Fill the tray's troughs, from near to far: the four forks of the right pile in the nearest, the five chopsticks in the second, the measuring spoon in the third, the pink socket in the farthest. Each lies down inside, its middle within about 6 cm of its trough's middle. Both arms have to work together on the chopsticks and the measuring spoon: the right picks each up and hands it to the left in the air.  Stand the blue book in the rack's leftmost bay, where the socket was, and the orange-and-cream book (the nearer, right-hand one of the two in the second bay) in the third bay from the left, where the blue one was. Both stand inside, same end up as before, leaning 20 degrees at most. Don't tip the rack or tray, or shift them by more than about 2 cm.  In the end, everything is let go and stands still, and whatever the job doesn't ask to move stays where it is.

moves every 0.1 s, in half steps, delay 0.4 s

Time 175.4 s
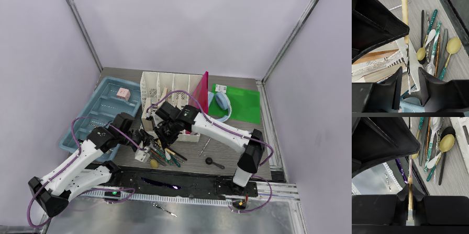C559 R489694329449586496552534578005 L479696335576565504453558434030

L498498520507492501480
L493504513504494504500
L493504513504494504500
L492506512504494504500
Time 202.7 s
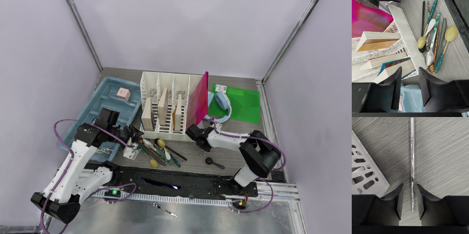C559 R547739352532582548582501443026 L468686336575565509456560433032

R511514485
R512514484
R513514482496500496500
R513514482496500496500
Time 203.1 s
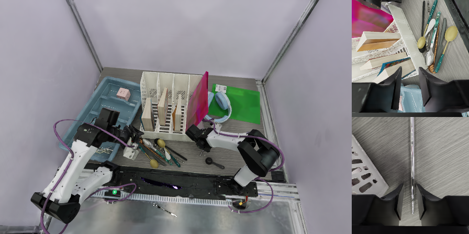C559 R547740352532582548582500443026 L468686336575565509456560433032

R512514484496500496500
R512512484496500496500
R512514484496500496500
R512512484496500496500
R512514484496500496500
R512512484496500496500
R512512484496500496500
R512512484496500496473
R512512484496500496473
R508512486496500499482
R505512486
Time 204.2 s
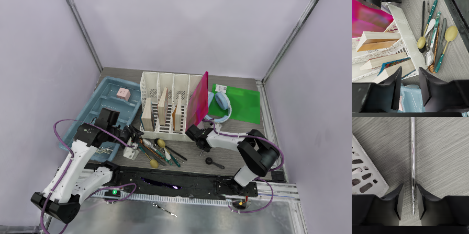C559 R547740352532582548582501443026 L468686336575565509456560433032

R505512486
R505512486
R505504486
R506494484
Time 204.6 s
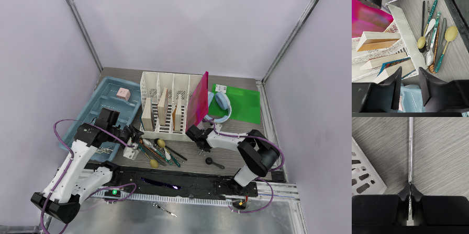C559 R548740352533581548583499444003 L468686336575565509456560433032

R511478480
R513462474
R518436462
R522416455
R516430463
R506452476
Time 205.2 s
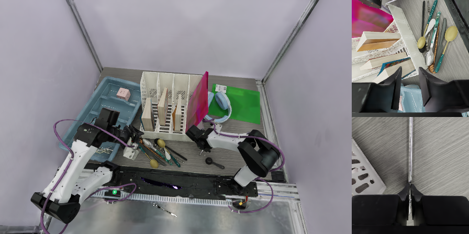C559 R549739351534581547583498444003 L468686336575565509456560433032

R497476486
R491486495
R486486498
R484484499
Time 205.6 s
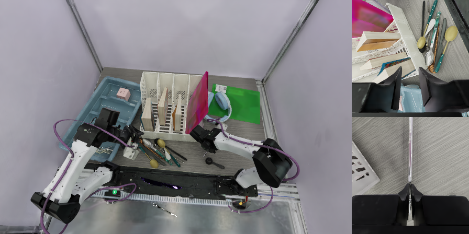C559 R554731346534581547582498443003 L468686336575565509456560433032

R486486501
R492490500
R497496500
hold
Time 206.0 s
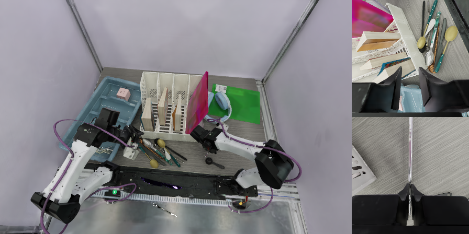C559 R554730345535582546582497443003 L468686336575565509456560433032

hold
R499498501
R499496501
R499496501
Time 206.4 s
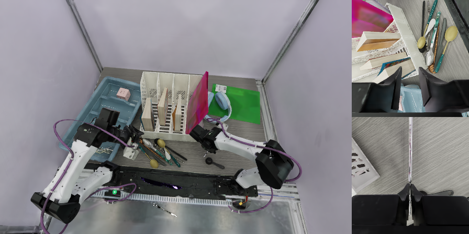C559 R553729345534582546582498443003 L468686336575565509456560433032

hold
hold
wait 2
R498486479500484503497
R497472456502468507497
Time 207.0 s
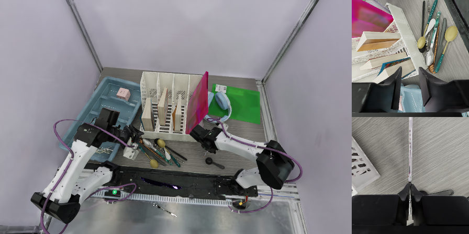C559 R552729345534582546582499443003 L468686336575565509456560433032

R499462436502454510497
R508466420497446506497
R515476416493444499497
R512484416491442495497
R510486419491442495497
